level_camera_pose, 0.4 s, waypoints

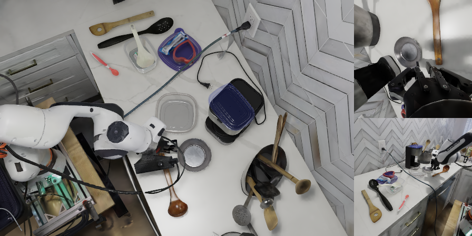R -20 1295 281, 46 89 3, -89 46 -7, 26. Camera 1366, 0 95 30, 100 0 0
R495824320546589503411546493026

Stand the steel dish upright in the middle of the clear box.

R496826316548588504413548492026
